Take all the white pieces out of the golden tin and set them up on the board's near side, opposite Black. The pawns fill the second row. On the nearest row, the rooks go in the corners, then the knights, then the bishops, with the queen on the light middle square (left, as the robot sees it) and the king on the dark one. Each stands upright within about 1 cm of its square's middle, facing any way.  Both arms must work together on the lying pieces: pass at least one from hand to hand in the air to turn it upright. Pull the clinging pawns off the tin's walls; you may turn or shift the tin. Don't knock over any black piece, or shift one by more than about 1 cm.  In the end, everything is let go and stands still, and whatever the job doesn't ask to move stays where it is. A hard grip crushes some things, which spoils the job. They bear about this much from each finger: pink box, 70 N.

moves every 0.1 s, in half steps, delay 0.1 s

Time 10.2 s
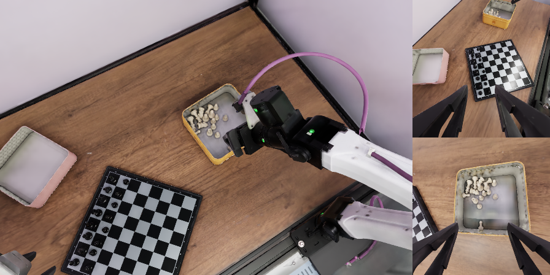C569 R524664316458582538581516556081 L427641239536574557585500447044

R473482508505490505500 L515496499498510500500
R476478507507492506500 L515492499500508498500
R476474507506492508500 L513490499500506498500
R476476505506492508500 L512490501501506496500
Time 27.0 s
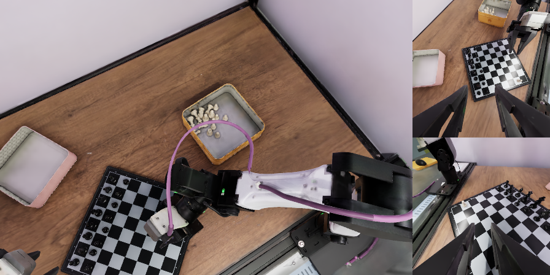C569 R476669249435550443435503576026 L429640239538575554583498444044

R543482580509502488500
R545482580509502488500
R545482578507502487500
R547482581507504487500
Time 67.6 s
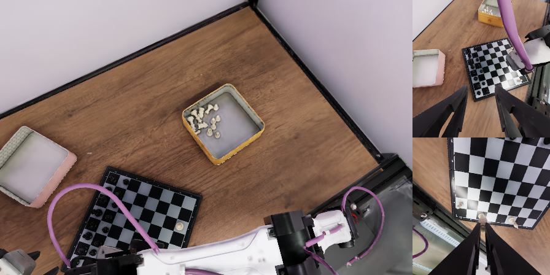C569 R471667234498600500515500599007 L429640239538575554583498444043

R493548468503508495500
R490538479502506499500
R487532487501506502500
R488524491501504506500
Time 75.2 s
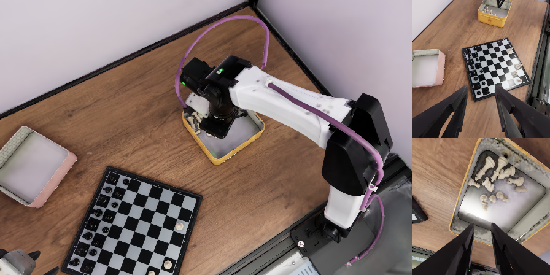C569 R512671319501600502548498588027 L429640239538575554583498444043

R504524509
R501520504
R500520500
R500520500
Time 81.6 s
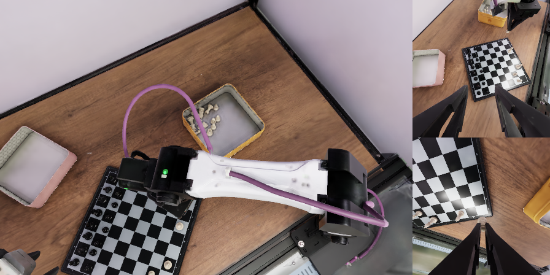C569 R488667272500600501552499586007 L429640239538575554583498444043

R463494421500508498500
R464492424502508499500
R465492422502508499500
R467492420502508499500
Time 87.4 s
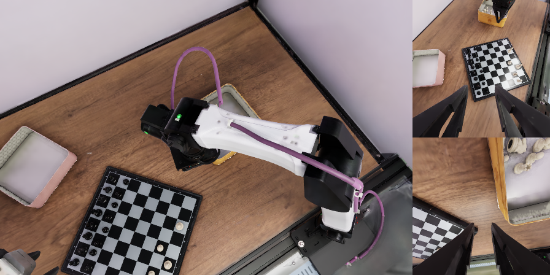C569 R498673299506600499595495531028 L429640239538575554583498444043

R529472587504530509500
R524472584504528507500
R517472576504524509500
R511476566504520507500
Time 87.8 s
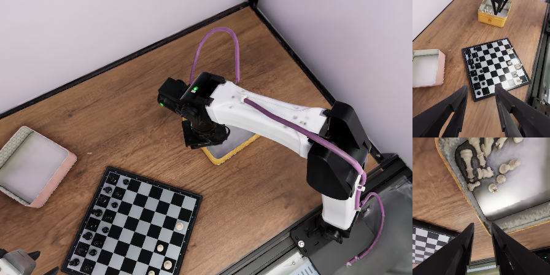C569 R503672311504600499599497517028 L429640239538575554583498444043

R508488543501514504500
R507500532500512502500
R504506526500510502500
R504506528500510502500
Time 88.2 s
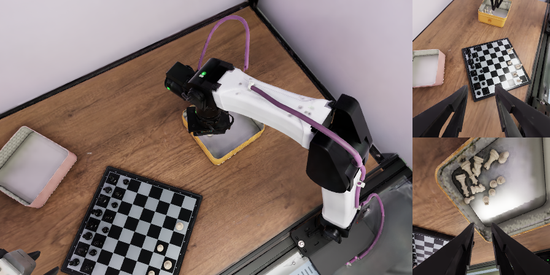C569 R505671317502600500600498510028 L429640239538575554583498444043

R504506528501508502500
R504506528501508502500
R500504527501508504500
R502506525501508504500
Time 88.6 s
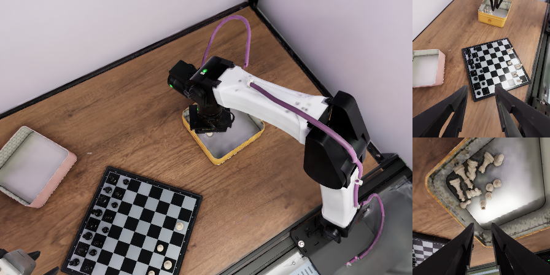C569 R507673319503600499600497507028 L429640239538575554583498444043

R502506525501508502500
R499502520501506502500
R499500514
R497498512
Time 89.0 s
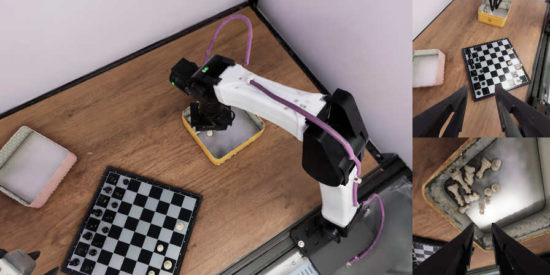C569 R507675321503600499600497504028 L429640239538575554583498444043

R497494512
R497494512
R499494512
R497494512
R498494510
R496494507
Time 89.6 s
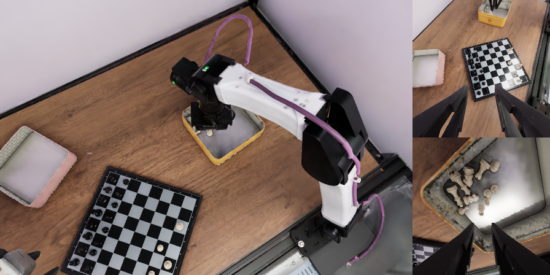C569 R507675322503600499600497503028 L429640239538575554583498444043

R498498501
hold
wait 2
R500516498500500502505
R500530498500500502505
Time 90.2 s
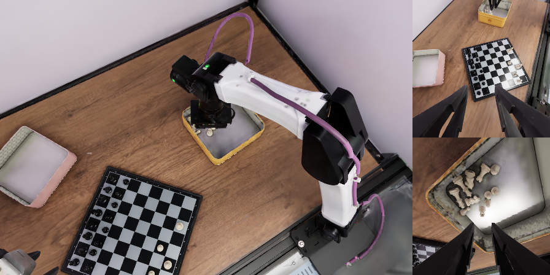C569 R507674323502600500600498503028 L429640239538575554583498444043

R501532496
R505538495
R503536495
R505532495
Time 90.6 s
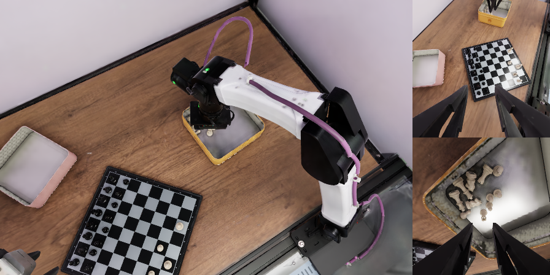C569 R506677324501600501600499503032 L429640239538575554583498444043

R508532494
R508530494
R508528492
R508528492
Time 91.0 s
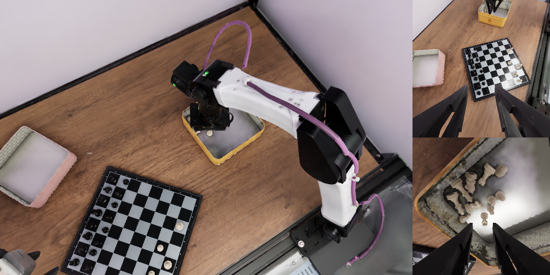C569 R506680324500600502600500503032 L429640239538575554583498444043

R508530492
R508528492
R510524492
R511518490
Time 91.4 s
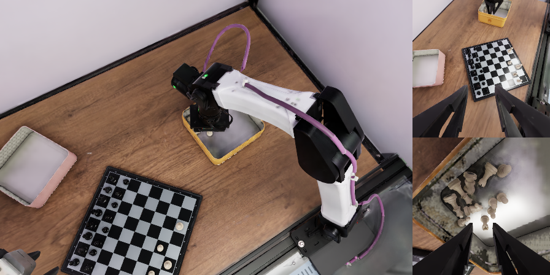C569 R506682324500600502600500503032 L429640239538575554583498444043

R511514490
R511514490
R511512490
R510510492
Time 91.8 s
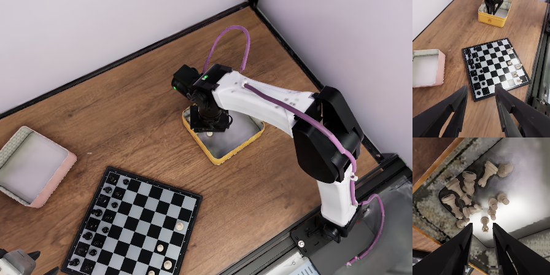C569 R506683324501600501600499503032 L429640239538575554583498444043

R505506495
R503502497
hold
hold
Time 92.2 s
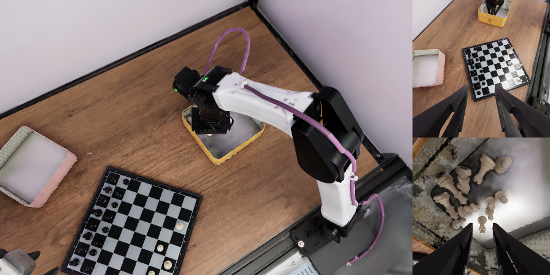C569 R507684323502600500600498503032 L429640239538575554583498444043

hold
hold
R498500500500500500474
R500500500500500500474
R500500500500500500484
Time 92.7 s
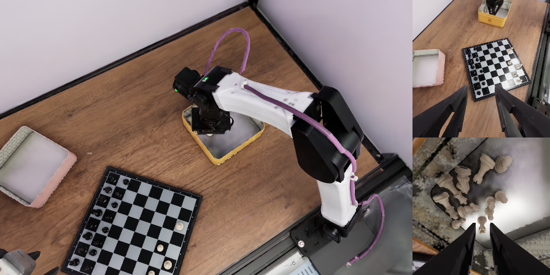C569 R507684323502600500600498503016 L429640239538575554583498444043

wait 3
R500480500
R500460500
R498424500
R498390501
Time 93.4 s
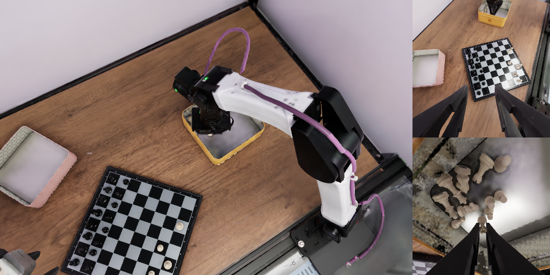C569 R507684323502600500600498503010 L429640239538575554583498444043

R488382471501494502500
R485388433500488500500
R484416402500482500500
R475436389500478500500
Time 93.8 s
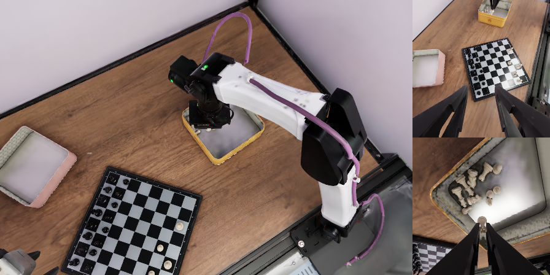C569 R505672320502600500600498505010 L429640239538575554583498444043

R475454398501480502500
R482470403500484500500
R485478406500484500500
R482478410501484502500
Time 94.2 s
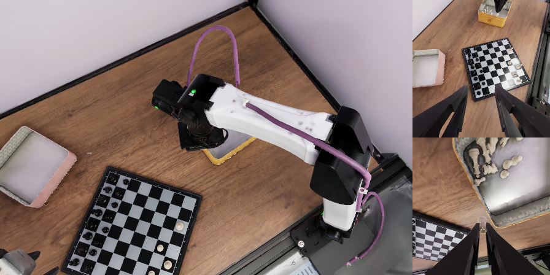C569 R500668305502600500599498516010 L429640239538575554583498444043

R481474407503484503500
R476472408503484505500
R473472412503486507500
R475474412503484505500
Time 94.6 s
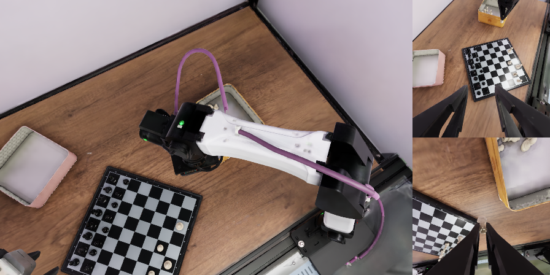C569 R497668291504600499596496526010 L429640239538575554583498444043

R476476410503484505500
R475476412503484507500
R476474410503484507500
R473474412503486507500
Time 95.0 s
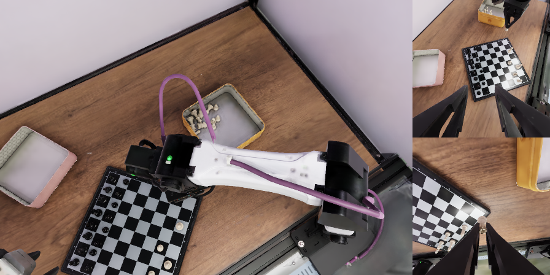C569 R493668277504600500593496535010 L429640239538575554583498444043

R473474414503486507500
R469474413503486507500
R467476412501484506500
R471482415501484502500
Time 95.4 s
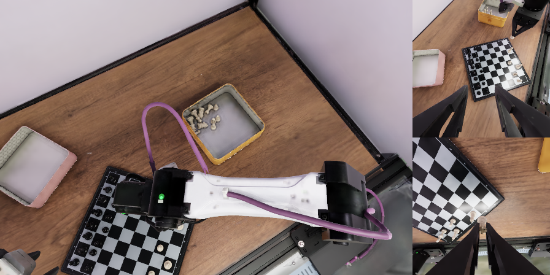C569 R489667263501600500590499544010 L429640239538575554583498444043

R473490414502484500500
R476494410500484498500
R477492413500484498500
R478490411502484499500
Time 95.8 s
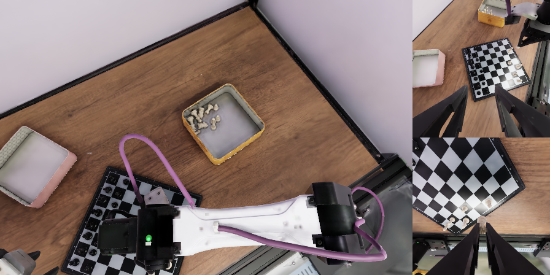C569 R484666250500600500585500552010 L429640239538575554583498444043

R478488411502484499500
R481488413502484499500
R482490411502484499500
R484492412501484496500
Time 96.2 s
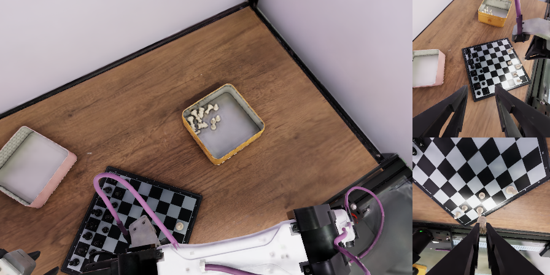C569 R479666236499600500580501560010 L429640239538575554583498444043

R483494416503484497500
R489516425503486497500
R497534442503488495500
R502542457503492495500
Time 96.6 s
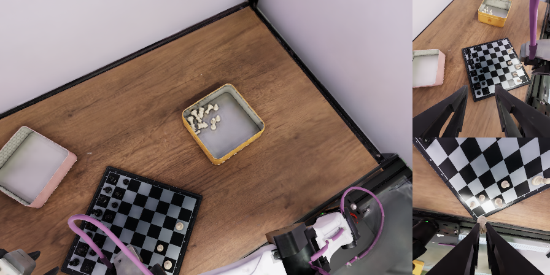C569 R475668223499600500575501566010 L429640239538575554583498444043

R497530470
R492526480
R491520486499498506500
R493524488499498506500
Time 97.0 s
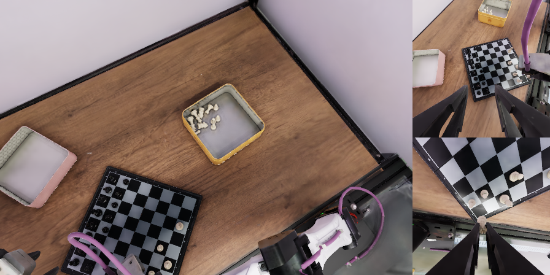C569 R475674220503600501573497568010 L429640239538575554583498444043

R498526489
R496516489
R494506490501498506500
R494504490501498506500
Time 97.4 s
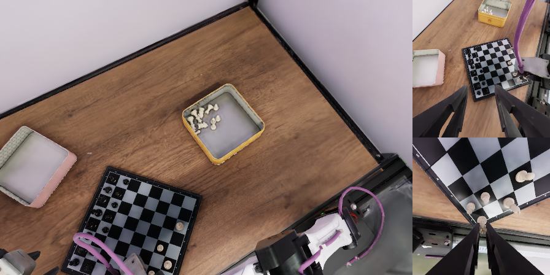C569 R476679220503600501573496568010 L429640239538575554583498444043

R494504490
R498508489
R500506490
R500502490
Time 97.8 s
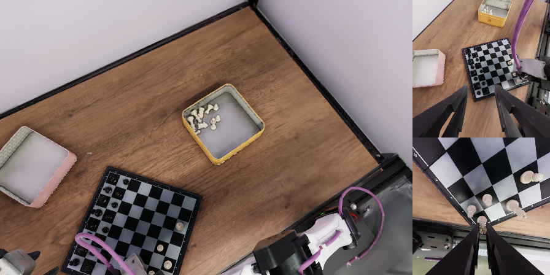C569 R475681220502600501573497568010 L429640239538575554583498444043

R500496490
R498494489
R500492490
R500492492
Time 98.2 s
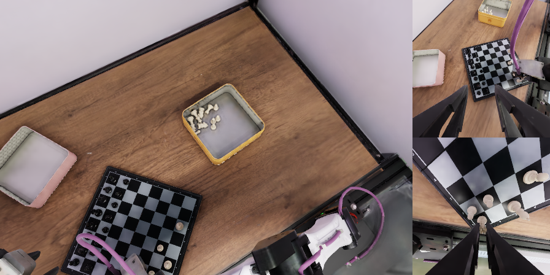C569 R475682219502600501573498568010 L429640239538575554583498444043

R501494496
R498494500
R497494503
R497494503
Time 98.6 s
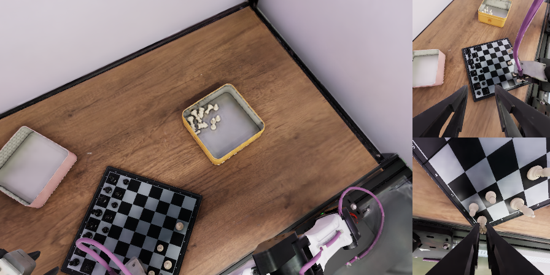C569 R475682218502600501573498569010 L429640239538575554583498444043

R497494503
R497494503
R500494502
R500494502
R500494502
R500494502
R500494500
R500494500
R500494500
R500494500
R500496500
